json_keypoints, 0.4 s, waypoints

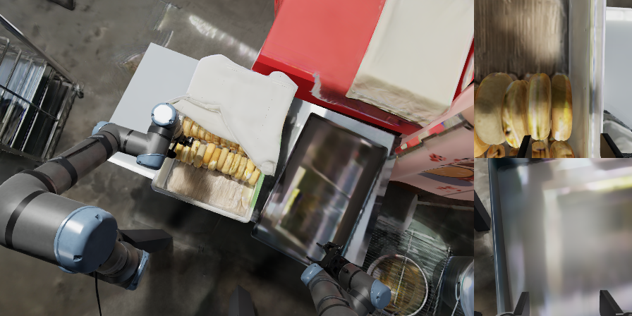R 416 -358 48, 6 59 -81, 99 -10 -1, 63. L 466 313 164, -2 6 -100, -25 97 6, 62. Camera 321 -58 1346, 18 12 -98, 56 -83 0
{"right": {"points": [409.1, -428.6, 145.2, 374.5, -353.8, 48.6, 456.9, -362.2, 48.2]}, "left": {"points": [468.7, 305.8, 283.6, 456.1, 352.4, 166.3, 476.6, 273.2, 161.3]}}

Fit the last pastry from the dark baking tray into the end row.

{"right": {"points": [409.1, -428.7, 145.2, 374.8, -353.8, 48.7, 456.6, -362.2, 48.3]}, "left": {"points": [469.2, 306.3, 305.9, 457.0, 352.8, 188.6, 477.4, 273.9, 183.7]}}
